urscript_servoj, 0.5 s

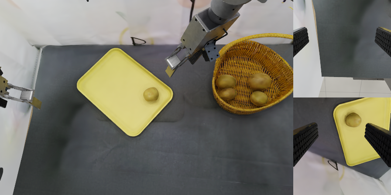R joints -1 95 8 -50 -86 -83 16, 534 -18 210, -1 26 -97, -62 76 21, 67. L joints -122 -79 110 -116 -31 141 -38, 407 410 186, -2 2 -100, 3 -100 -2, 91. Camera 262 -3 768, 30 12 -95, 9 -99 -9
servoj([-0.0180, 1.6538, 0.1320, -0.8736, -1.5056, -1.4516, 0.2803]) # right
rq_move(72) # right
servoj([-2.1380, -1.3783, 1.9144, -2.0219, -0.5412, 2.4676, -0.6558]) # left
rq_move(5) # left

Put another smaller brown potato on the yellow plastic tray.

servoj([0.0785, 1.6398, -0.2177, -1.0012, -1.1556, -1.1648, 0.1100]) # right
rq_move(67) # right
